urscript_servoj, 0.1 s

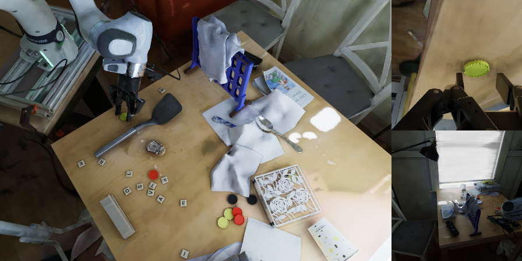R joints 0 19 -13 -148 -70 147 159, 348 -173 22, -14 -55 -82, 97 -25 1, 47. Camera 738 -534 820, -14 43 -89, 95 30 0
servoj([-0.0081, 0.3392, -0.2250, -2.5902, -1.2131, 2.5656, 2.7722])
rq_move(118)

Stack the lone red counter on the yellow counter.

servoj([-0.0790, 0.1961, -0.2472, -2.6210, -1.1761, 2.6160, 2.4910])
